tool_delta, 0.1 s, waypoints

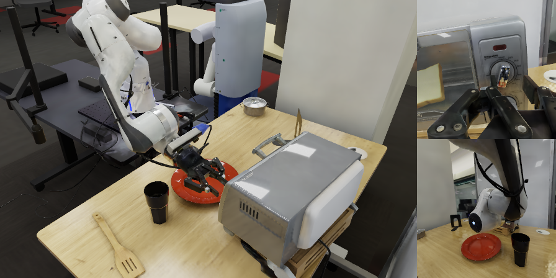R 32 638 710, 69 18 -71, -73 14 -67, 42. Camera 808, 0 55 84, 100 1 0

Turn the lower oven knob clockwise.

R472499487496506408499
